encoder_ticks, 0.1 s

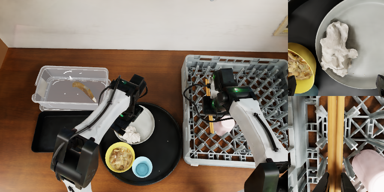R joints 5 97 79 -58 3 7, 363 -220 148, 25 -2 -97, -3 -100 1, 14. L joints -24 110 89 -76 -1 -82, 302 114 113, -11 6 -99, 83 -55 -12, 91. Camera 35 39 913, 44 1 -90, 2 -100 0
2108,3153,2943,1390,2079,2123,14,1773,3303,3057,1188,2034,1115,91

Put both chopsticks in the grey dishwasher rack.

2109,3154,2938,1393,2083,2126,0,1773,3303,3057,1189,2034,1115,92
